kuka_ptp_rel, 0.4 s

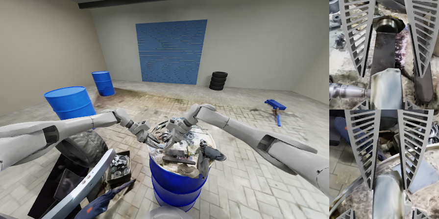R joints -2 -40 -57 -106 13 -54 61, 499 19 109, 3 53 -85, 100 -7 -1, 58. L joints -14 55 84 -83 -36 4 -60, 509 73 97, -6 -69 -72, -100 9 0, 33. Base. Camera 52 23 669, 86 0 -51, 0 -100 0

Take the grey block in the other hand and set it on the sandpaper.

R: PTP_REL {A1 0.33, A2 0.53, A3 -0.53, A4 0.80, A5 0.16, A6 0.29, A7 -0.63}
R: GRIP(57.7)
L: GRIP(22.7)
